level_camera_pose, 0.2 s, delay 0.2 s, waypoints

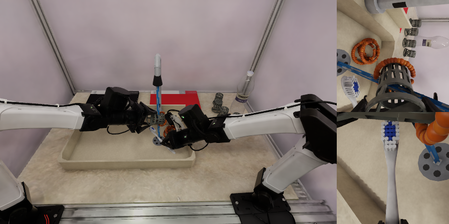R 2 534 416, -70 66 25, 66 48 58, 12. L -60 464 485, 71 50 50, 41 -86 28, 57. Camera 638, 2 66 75, 100 -2 0
R500634354430566525566548558012 L485616371571550550541414528057

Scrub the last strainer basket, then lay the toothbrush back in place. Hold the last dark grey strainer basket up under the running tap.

R501633354430566526566547559000 L485616371571550549542414528017
